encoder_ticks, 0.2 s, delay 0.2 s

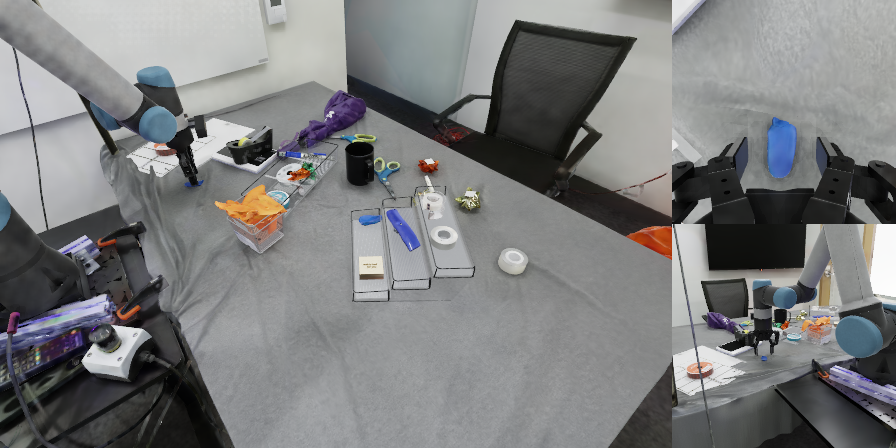R joints -165 -69 129 -150 -90 32, 395 245 36, 0 0 -100, -29 -96 0, 54. Camera 264 -727 611, 40 62 -67, 81 -58 -6
172,1265,3520,337,1023,2411,54

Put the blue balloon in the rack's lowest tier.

174,1272,3528,322,1021,2412,54
